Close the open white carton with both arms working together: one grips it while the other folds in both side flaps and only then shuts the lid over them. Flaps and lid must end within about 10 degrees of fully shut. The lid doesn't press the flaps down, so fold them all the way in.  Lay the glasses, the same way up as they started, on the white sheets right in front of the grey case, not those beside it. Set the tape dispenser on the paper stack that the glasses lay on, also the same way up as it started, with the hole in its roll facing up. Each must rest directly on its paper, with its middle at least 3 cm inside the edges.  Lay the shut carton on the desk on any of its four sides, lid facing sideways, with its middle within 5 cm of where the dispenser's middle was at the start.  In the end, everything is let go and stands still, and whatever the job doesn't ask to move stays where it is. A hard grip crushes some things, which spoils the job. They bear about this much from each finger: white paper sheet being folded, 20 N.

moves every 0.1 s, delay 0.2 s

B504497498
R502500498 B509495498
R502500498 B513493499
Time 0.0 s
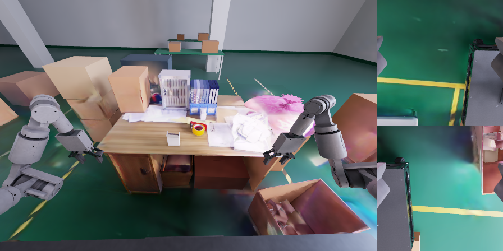C540 R616650349499600498600501504075e652614312 L379647347501600501600499504075e352616307 E500541

B516490499
B517489499
B517489499
B517489499
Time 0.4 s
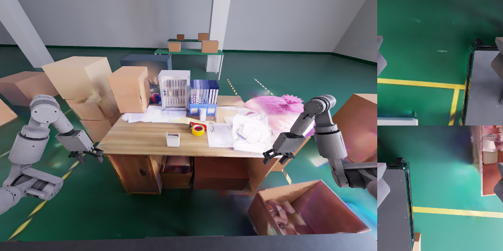C540 R617648350499600498600501503075e652613312 L379646351501600501600499502075e352614310 E500541

B517489500
B518489500
B518488499
B518488499
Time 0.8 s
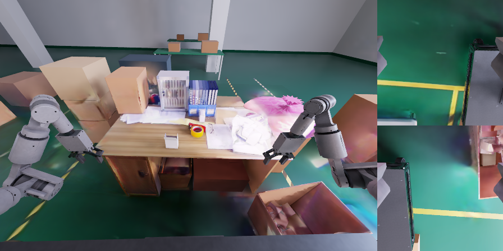C540 R617652350499600498600501503075e652616312 L379649349501600501600499503075e352618309 E500541

B518488499
B517489499
B517489499
B517489499
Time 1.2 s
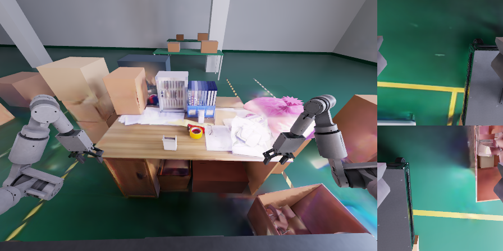C540 R620648349499600498600501503075e655612311 L382645348501600501600499503075e355614308 E500541

B517489499
B517489499
B517488499
B517488499
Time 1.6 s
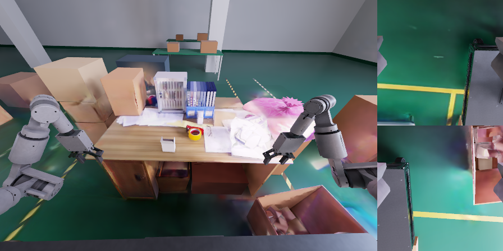C540 R619649351499600498600501504075e654613313 L381646348501600501600499504075e354615308 E500541

B518488499
B518489499
B518489499
B518489499
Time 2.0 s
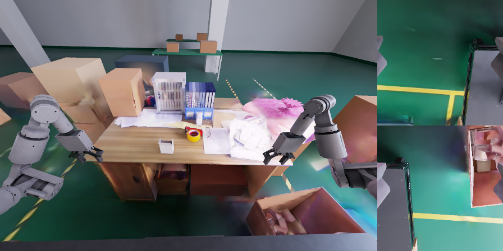C540 R615650353499600498600501505075e651614315 L377648348501600501600499505075e351616308 E500541

B517489499
B517489499
B517489499
B517488499
